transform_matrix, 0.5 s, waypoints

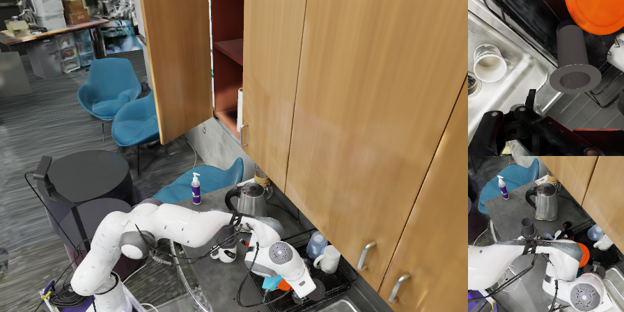R 480 -617 232, 45 -9 -89, 84 37 39, 88. Camera -252 -939 1341, 60 56 -57, 68 -73 0
matrix: -0.296 0.841 0.453 0.480 0.925 0.371 -0.086 -0.617 -0.240 0.393 -0.887 0.232; gripper: 0.088

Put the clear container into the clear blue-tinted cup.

matrix: -0.294 0.836 0.464 0.501 0.933 0.356 -0.049 -0.622 -0.206 0.418 -0.885 0.210
